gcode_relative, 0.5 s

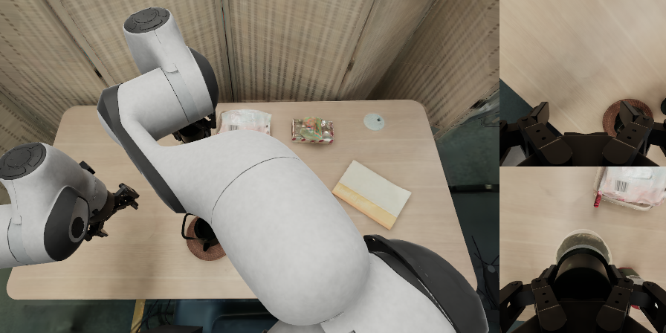R 543 156 292, 1 0 -100, 17 -99 0, 61. L 337 328 214, -1 0 -100, 77 -63 -1, 85. Camera 177 -23 901, 42 5 -91, 5 -100 -3

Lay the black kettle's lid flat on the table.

T1 G91 G1 X9.5 Y13.0 Z-56.1 A0.0 B0.0 C0.0 S20.7
T2 G91 G1 X0.3 Y-0.1 Z0.0 A0.0 B0.0 C0.0 S84.7
